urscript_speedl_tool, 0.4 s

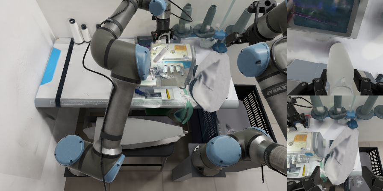R 399 515 539, 2 88 47, 100 -1 -2, 87. L 136 798 823, 7 97 -25, 97 -1 26, 58. Camera 919, 2 87 50, 100 -2 0

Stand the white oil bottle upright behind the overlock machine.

speedl(in_tool([0.000, 0.000, 0.000, 0.00, 0.00, 0.00]), a=5) # right
rq_move(1) # right
speedl(in_tool([0.004, 0.001, 0.011, 0.01, -0.01, -0.01]), a=5) # left
rq_move(24) # left
